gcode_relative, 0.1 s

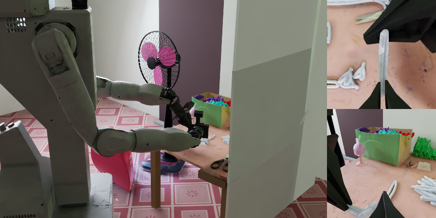R 657 126 126, 40 91 -8, 92 -40 0, 0. L 611 168 102, 48 -60 -64, -79 -62 -1, 6. Base. Camera 229 -1640 879, 12 93 -34, 99 -13 0

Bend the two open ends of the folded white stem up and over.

T1 G91 G1 X-3.4 Y3.3 Z2.8 A-0.2 B0.1 C-0.1 S0.0
T2 G91 G1 X-0.4 Y-0.3 Z-0.2 A0.0 B0.0 C0.0 S0.0
